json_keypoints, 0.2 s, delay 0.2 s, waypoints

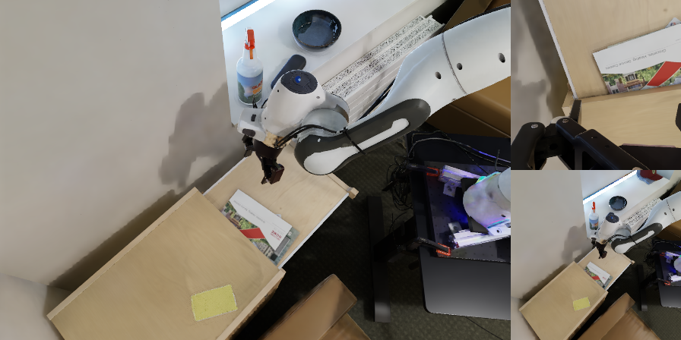R 696 -5 183, 23 12 -97, -59 81 -4, 90. Camera 666 414 1050, 3 -43 -90, -100 -9 1
{"arm": {"points": [668.3, -18.7, 299.2, 728.4, -49.2, 185.7, 664.1, 39.4, 180.8]}}

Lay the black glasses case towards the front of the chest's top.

{"arm": {"points": [636.2, -73.6, 309.7, 694.3, -102.0, 194.7, 627.7, -14.6, 191.9]}}
